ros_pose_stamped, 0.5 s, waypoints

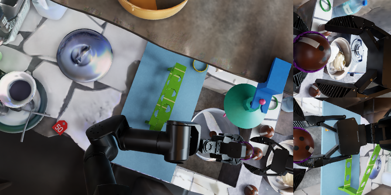R 315 -171 432, 1 75 -66, 100 1 3, 82. L 316 -170 386, 18 -84 -51, -98 -20 -2, 60. Camera 217 299 1380, 16 -7 -98, 33 -94 12
right_pose: {position: {x: 0.3146, y: -0.1708, z: 0.4321}, orientation: {x: -0.638, y: -0.652, z: -0.296, w: 0.283}}
right_gripper: {position: 0.0819}
left_pose: {position: {x: 0.3160, y: -0.1702, z: 0.3858}, orientation: {x: 0.669, y: -0.556, z: 0.388, w: 0.304}}
left_gripper: {position: 0.0597}

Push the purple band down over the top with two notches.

right_pose: {position: {x: 0.3143, y: -0.1873, z: 0.4695}, orientation: {x: -0.637, y: -0.653, z: -0.296, w: 0.282}}
left_gripper: {position: 0.0187}
